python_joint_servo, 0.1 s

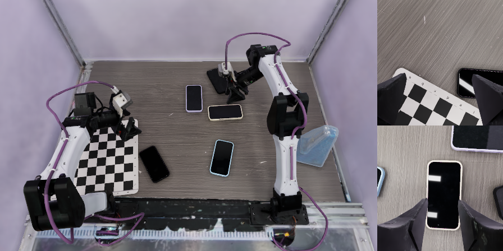R joints 8 136 130 -84 -47 -86, 441 -142 121, -10 73 -67, 99 9 -6, 43. L joints 6 69 50 -31 48 42, 297 222 166, 49 -71 -51, -82 -57 1, 89. Camera -175 -8 956, 50 3 -87, 1 -100 -2
right.servo_j([0.139, 2.376, 2.275, -1.469, -0.825, -1.497])
right.gripper.move(0.043)
left.servo_j([0.096, 1.212, 0.864, -0.535, 0.846, 0.731])
left.gripper.move(0.089)

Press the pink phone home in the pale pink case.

right.servo_j([0.133, 2.340, 2.309, -1.500, -0.828, -1.492])
right.gripper.move(0.045)
left.gripper.move(0.090)
